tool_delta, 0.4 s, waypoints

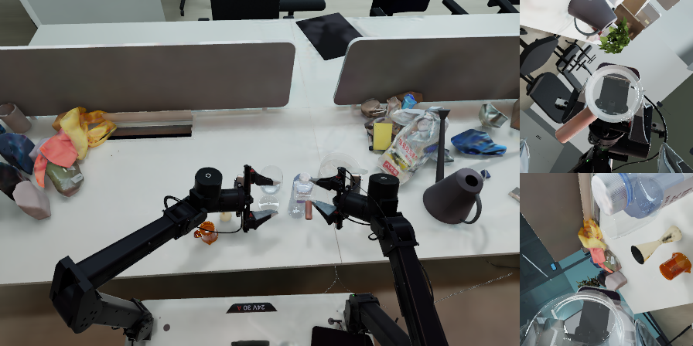R 149 689 394, -73 40 55, 7 85 -52, 58. L 49 686 372, 96 20 18, 3 -75 66, 77. Camera 983, 1 84 55, 100 -1 0

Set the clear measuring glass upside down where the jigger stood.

R486512496503494511485 L500500500500500500501
